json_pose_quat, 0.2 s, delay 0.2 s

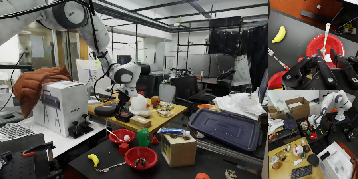R 606 248 202, -22 25 -94, 76 65 -1, 28. Camera 168 -571 573, 55 80 -21, 82 -57 0
{"arm": {"position": [0.606, 0.248, 0.202], "rotation": [0.158, -0.412, -0.895, -0.070], "gripper": 0.028}}

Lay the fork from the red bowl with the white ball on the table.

{"arm": {"position": [0.622, 0.267, 0.140], "rotation": [0.157, -0.449, -0.876, -0.077]}}
